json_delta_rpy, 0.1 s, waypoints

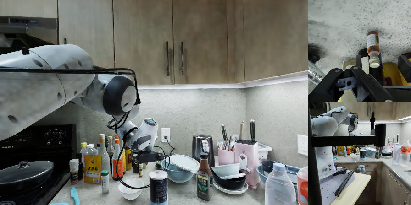R 819 129 96, 40 38 -84, -69 73 0, 57. Camera -2 -307 477, 92 39 0, 39 -92 -2

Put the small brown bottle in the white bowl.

{"arm": {"position": {"x": 25.9, "y": 18.2, "z": -43.4}, "rotation": {"roll": 0.4, "pitch": -0.3, "yaw": 0.0}}}
